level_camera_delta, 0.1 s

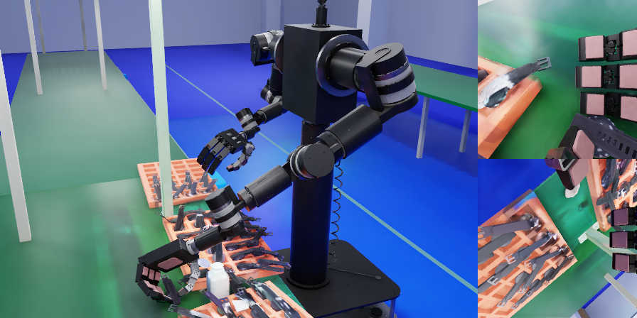R -76 782 2017, 13 64 -75, -96 -12 -26, 80, tips -30 89 162, -5 172 196, -9 197 172, -7 217 144. L -209 926 1265, 0 97 23, 82 -13 56, 27, tips -21 -99 155, -33 -129 147, -41 -144 119, -39 -161 93. Camera 945, 0 34 94, 100 0 0

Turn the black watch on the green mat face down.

R500500500500500500499t500500500i500500500m500500500r500500500 L500501497500499499499t500500501i502501499m500500500r500500500
